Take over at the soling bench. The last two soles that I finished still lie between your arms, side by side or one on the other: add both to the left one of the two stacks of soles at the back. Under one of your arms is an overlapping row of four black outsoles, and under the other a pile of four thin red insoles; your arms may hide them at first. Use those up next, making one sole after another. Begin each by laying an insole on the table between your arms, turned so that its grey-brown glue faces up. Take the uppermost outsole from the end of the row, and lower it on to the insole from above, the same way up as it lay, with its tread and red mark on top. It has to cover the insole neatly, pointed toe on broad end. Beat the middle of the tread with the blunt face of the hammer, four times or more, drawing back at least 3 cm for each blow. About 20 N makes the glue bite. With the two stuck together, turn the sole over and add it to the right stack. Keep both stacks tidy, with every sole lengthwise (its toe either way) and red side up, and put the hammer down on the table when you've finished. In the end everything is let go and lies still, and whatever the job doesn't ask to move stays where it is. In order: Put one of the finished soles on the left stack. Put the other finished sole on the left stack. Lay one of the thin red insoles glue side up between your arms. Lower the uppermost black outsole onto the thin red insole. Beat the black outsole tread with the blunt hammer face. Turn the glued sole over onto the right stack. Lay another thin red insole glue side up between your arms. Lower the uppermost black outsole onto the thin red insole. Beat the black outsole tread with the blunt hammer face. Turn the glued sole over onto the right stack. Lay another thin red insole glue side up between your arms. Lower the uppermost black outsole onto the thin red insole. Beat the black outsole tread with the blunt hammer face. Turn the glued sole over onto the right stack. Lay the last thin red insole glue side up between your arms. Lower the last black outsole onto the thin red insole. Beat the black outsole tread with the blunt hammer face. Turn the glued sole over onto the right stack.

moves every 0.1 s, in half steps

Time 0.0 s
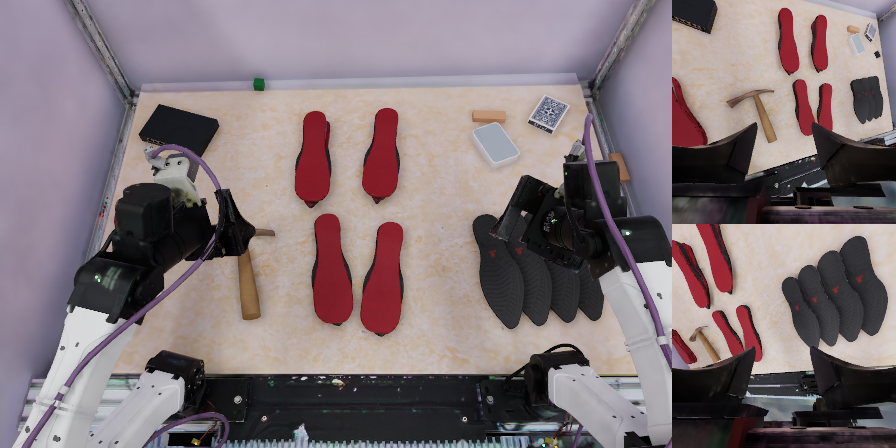C561 R567691348491581558589532469088 L446682351530557576594470486088

R500508507501496494500 L510510505499498503500
R502516513504492488500 L522520512499496506500
R503538534510480472500 L552546526498492511500
R508554557518470457500 L576566544499486517500
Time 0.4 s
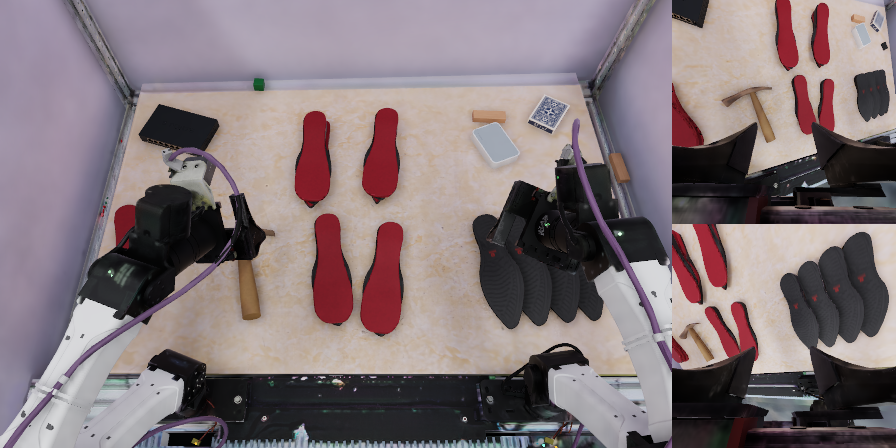C561 R567696348492582556593527474088 L452687351529561573595474484088

R514564579525460443500 L593580561501478521500
R519562595532456436500 L597582575507470522500
R520554604538454434500 L595576584513464520500
R519544607542456437500 L599570586516464518500
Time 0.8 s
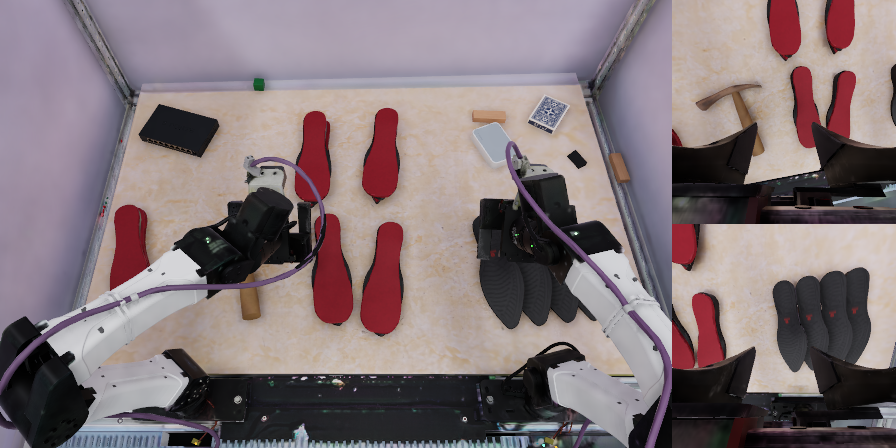C561 R567711356499581559600502498088 L468707357513571569599491490088

R517522596540464448500 L599560586519466514500
R514504584538472459500 L606546589521468510500
R510482567533484474500 L588532576523472502500
R508474549526492485500 L563530559522478497500
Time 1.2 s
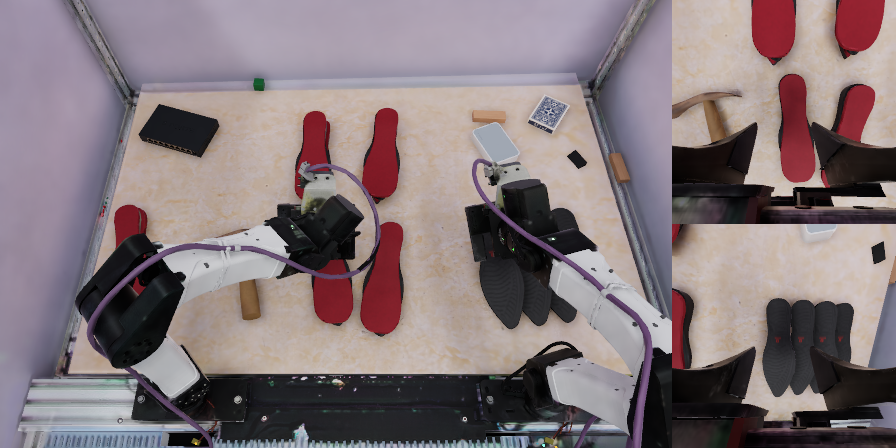C561 R569716363504574567598485512088 L481723365498571570600504499088

R507474536520498490500 L533516540520484494500
R505478526515500493500 L519506533517488494500
R504482521511500495500 L516492525515492493500
R503484519509500496500 L512488518511494495500
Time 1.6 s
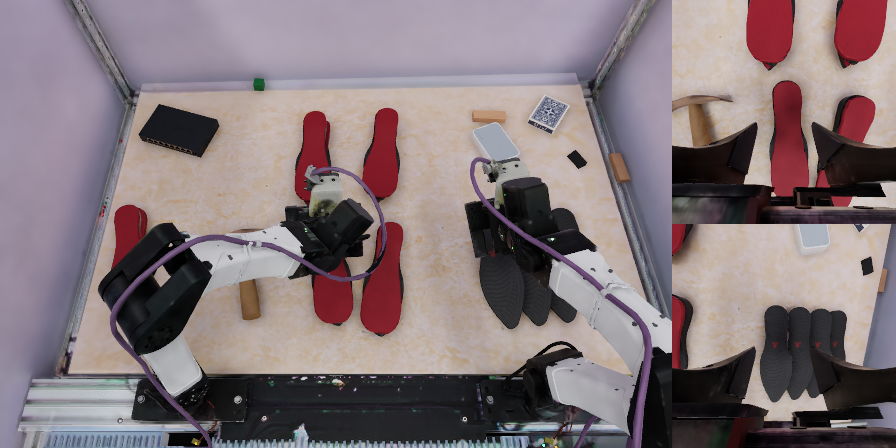C561 R569714366504571570598482512088 L484726368496568573600502504088

R501488516508500497500 L506490513509496496500
R500490512506502498500 L504490509508496497500
R500492507 L503492508507496500500
R501494504 L502494506506496501500
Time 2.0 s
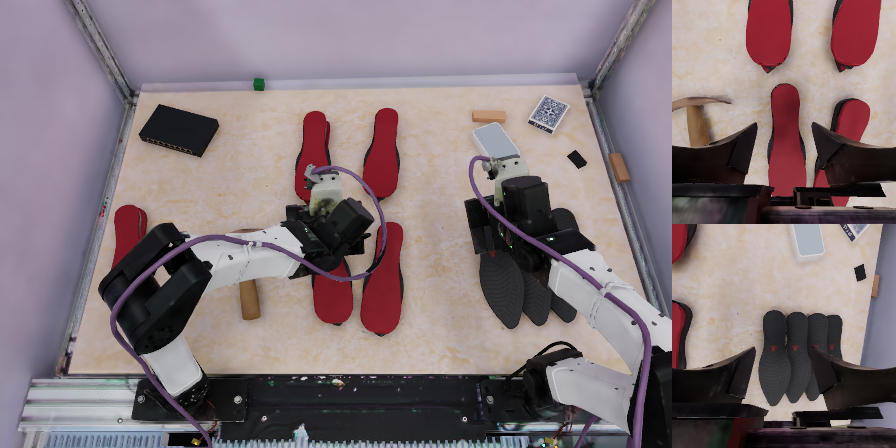C561 R569713367506569572597480512088 L484725369496567574600501505088

L501494504
L501496504
L502496503
L502496503
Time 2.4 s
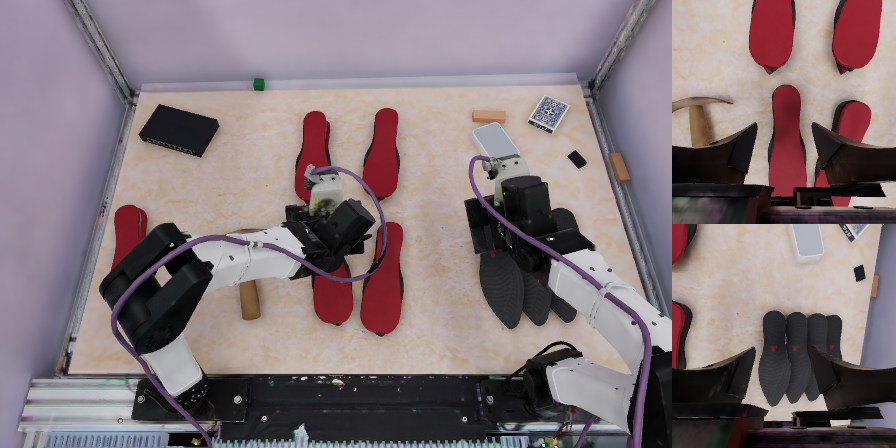C561 R569713367506569572597480511088 L484725369495566575600501506088

L504496502
L504496502
L504496502
L504496502
L504496502
L504496502
L504498502
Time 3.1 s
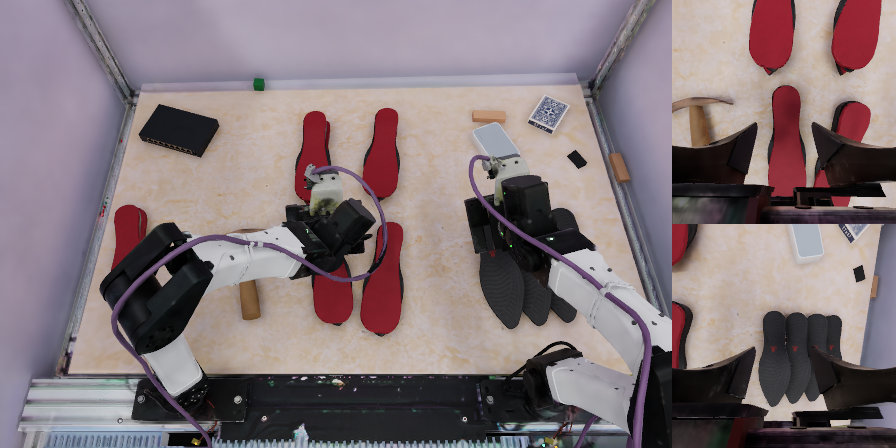C561 R569713368506569572597480511088 L484725370494565575600501506088

hold
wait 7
L502514499
L503528501496500498500
L503528501
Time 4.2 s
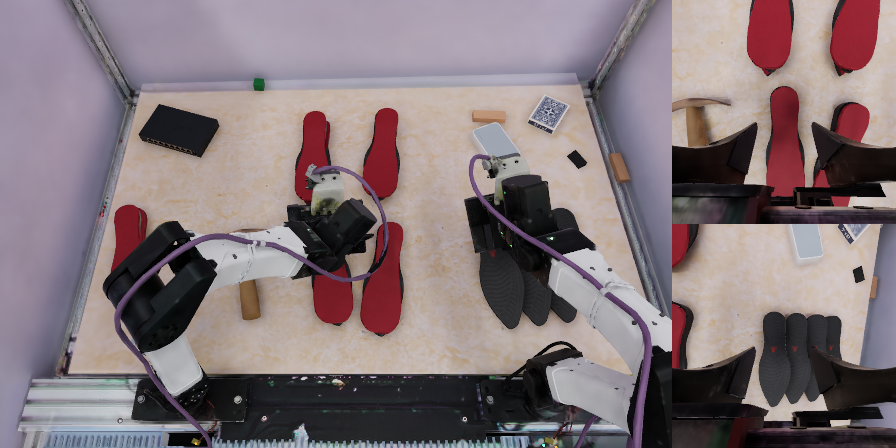C561 R569713368506569572597480511088 L485725370495565576600501506088

L499534498
L498532497
L498534497493500497500
L495538492493500500500
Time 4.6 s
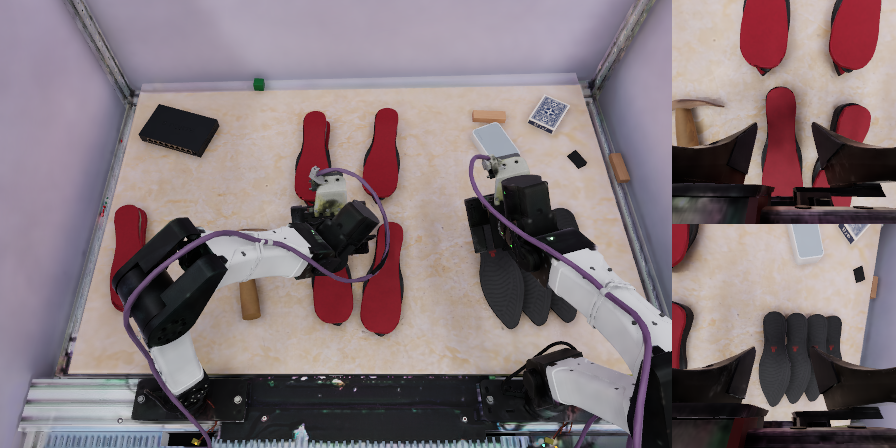C561 R569713368506569572597480511088 L486728371495565576600500506088

L491536489493500500500
L491534489493500500500
L491534489493500500500
L490534488493500500500
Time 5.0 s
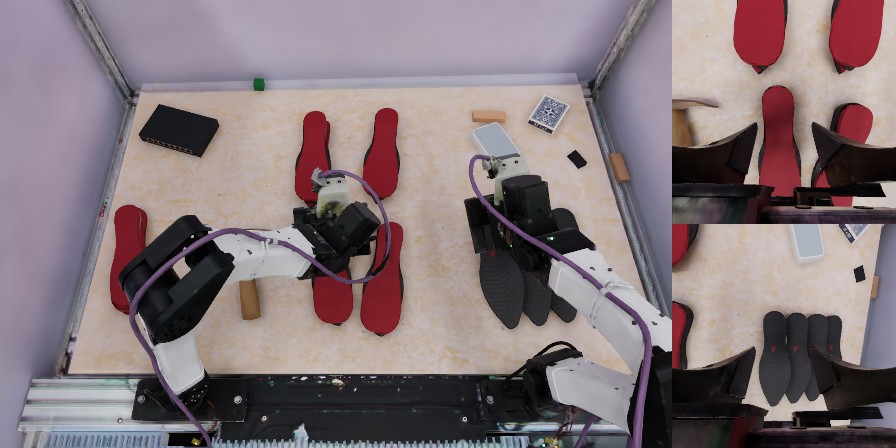C561 R569713368505569572597480512088 L487731371496566575600500506088

L487534487491500501500
L484530487493500500500
L484528487493500500500
L481526486494500502500
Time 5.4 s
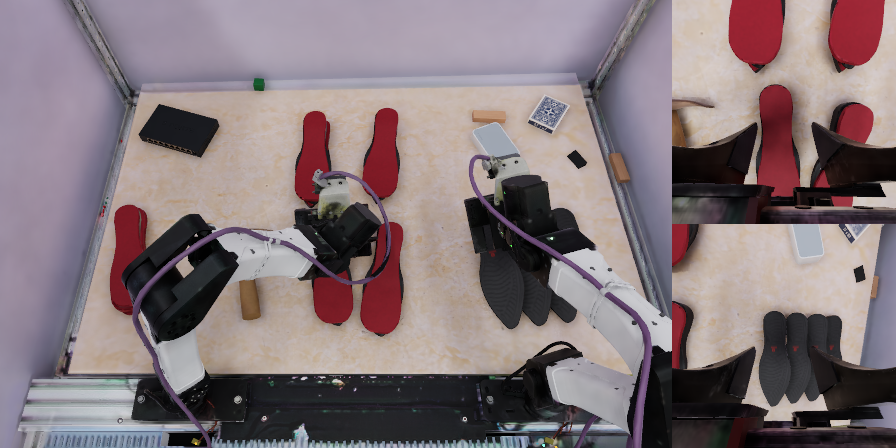C561 R569713368505569572597480512088 L488732371497566575600499505088

L481526486492500503500
L479526485492500503500
L479526485492500503500
L481522489493498504500
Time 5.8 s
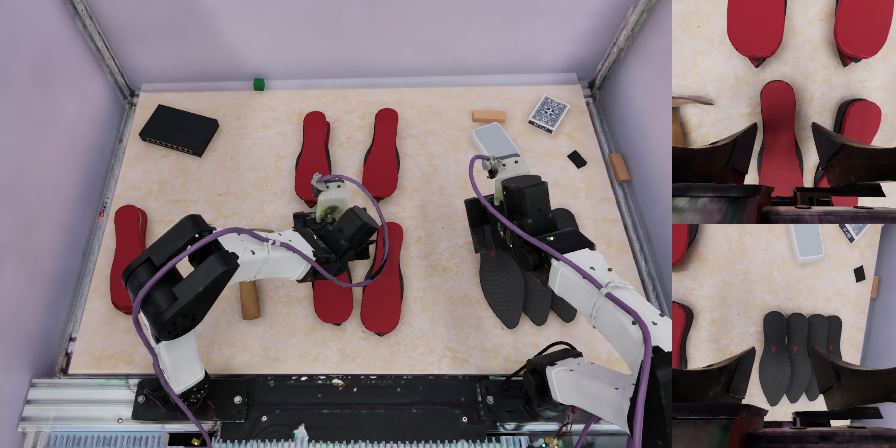C561 R569713368505569572597480512088 L487734370497568574600500505088

L488512496
L496502501
hold
hold
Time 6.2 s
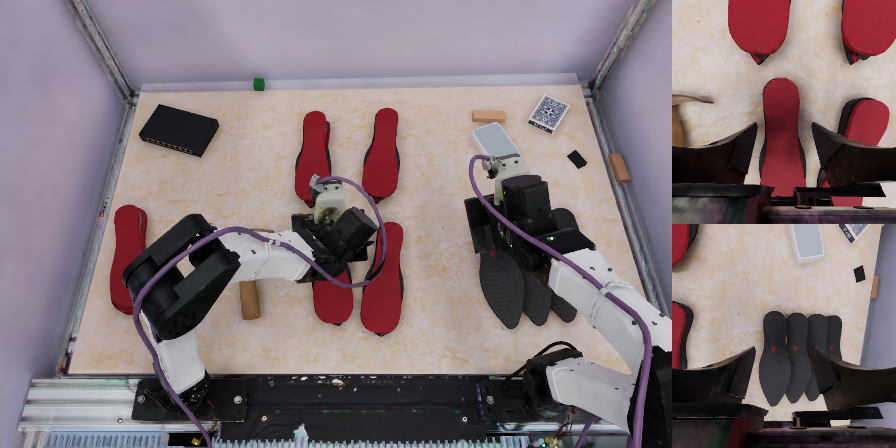C561 R569713368505569572597480512088 L486735370496568573600500505088

hold
L497500499500500500460
L498500501500500500460
L500498500500500500460
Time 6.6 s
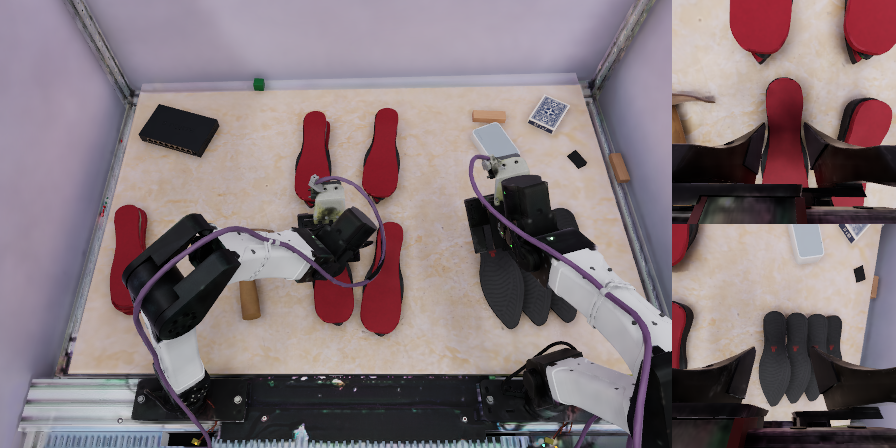C561 R569713368505569572597480512088 L485735370496569573600500506062

L502498499500500500470
L502498499500500500470
L502498499500500500470
L500486500
L500474500
L500442500
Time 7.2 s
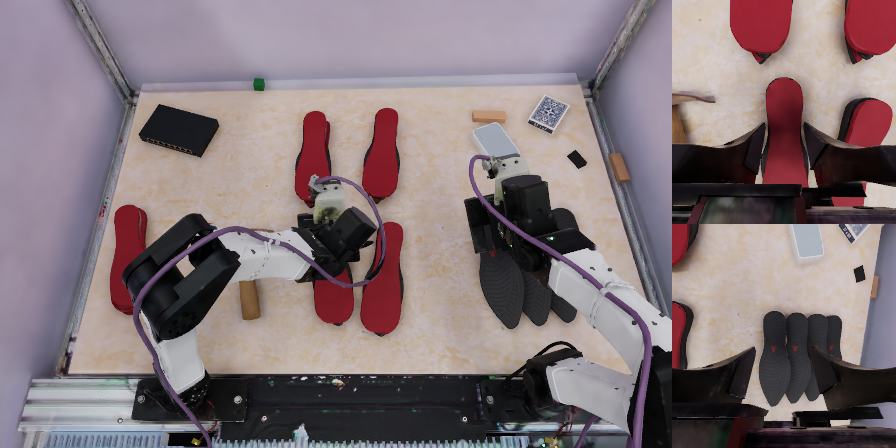C561 R569713368505569572597480512088 L485735369495569572600501506062

L498408501
L502372506
L510346515507500493490
L505354537509500492490
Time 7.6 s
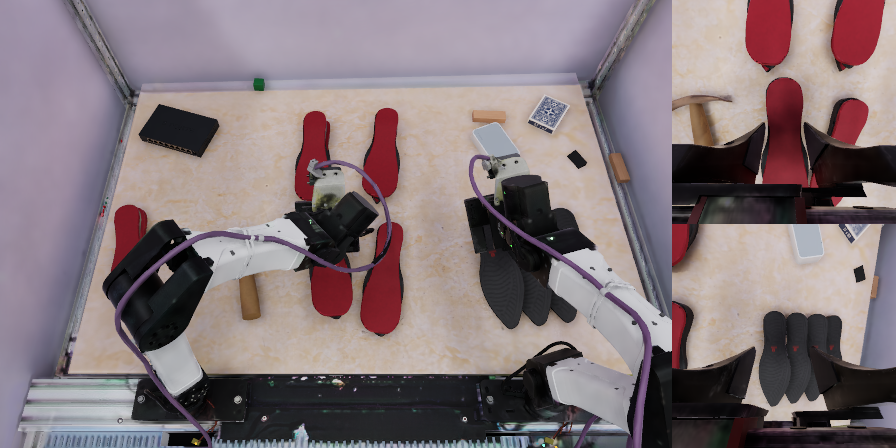C561 R569713368505569572597480512088 L485721370495570572600501506062

L495380551507502496490
L483420587506504501490
L479446618507510503490
L486466647511514502490
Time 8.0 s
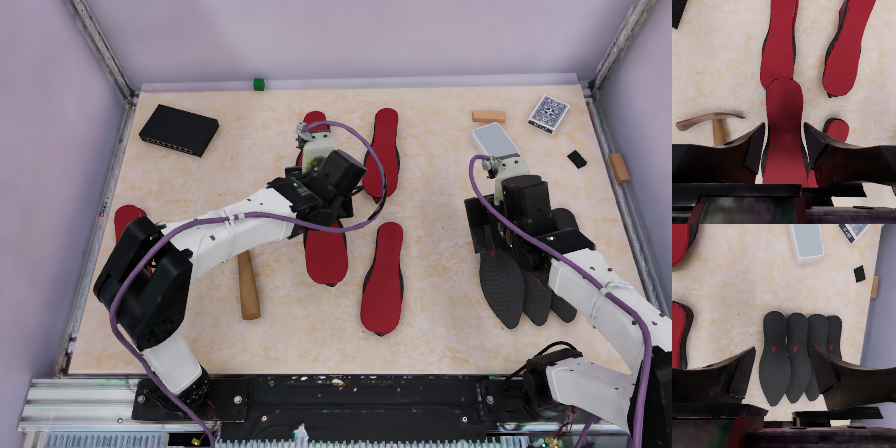C561 R569713368505569572597480512088 L481711382494569572600500509062

L493480665511518502490
L504480674516522499490
L511468682518524495490
L511460686523526495490
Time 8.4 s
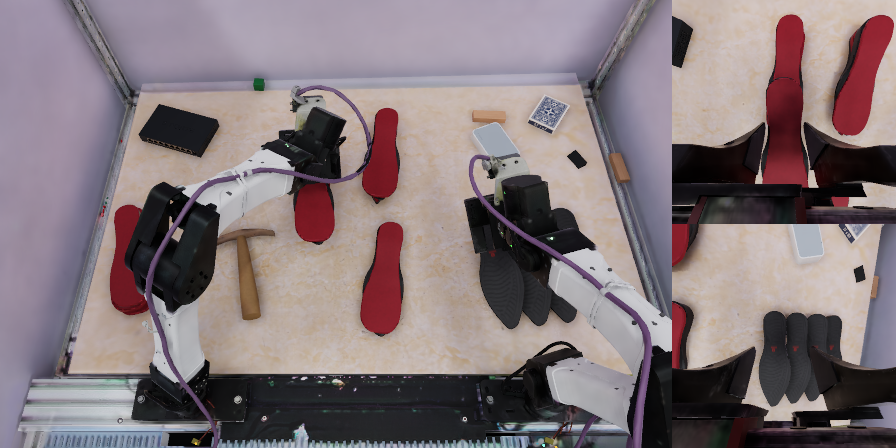C561 R569713368505569572597480512088 L477715406495570572600503505062

L511456689524524494490
L513470659523522495490
L514486632521520496490
L518494583517518496490
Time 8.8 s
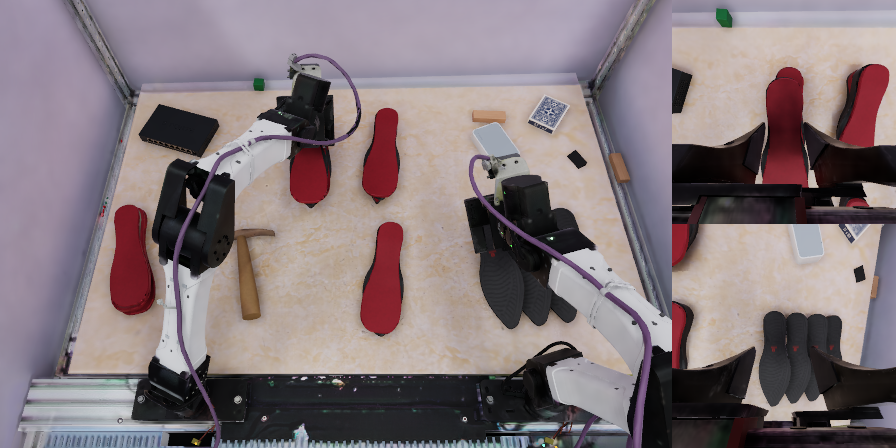C561 R569713368505569572597480512088 L475718428499567574600502500062

L523492557517514496490
L523474540518512495490
L522456538520508494490
L521448536520506494490
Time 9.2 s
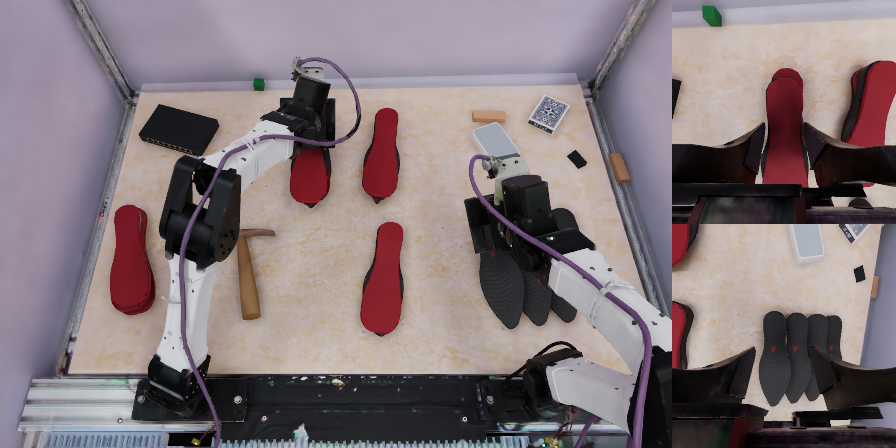C561 R569713368505569572597480512088 L476722430501568573600502496062

L519452533520506494490
L518452531518506495490
L518452531518506495490
L516454528516504495490
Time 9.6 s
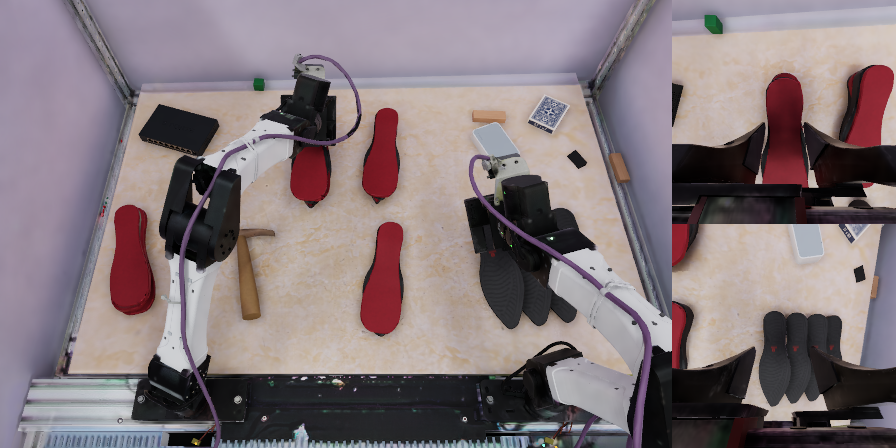C561 R569713368505569572597480512088 L477720432503566575600502495062

L513462523514504496490
L509478513509502496490
L502492503
hold
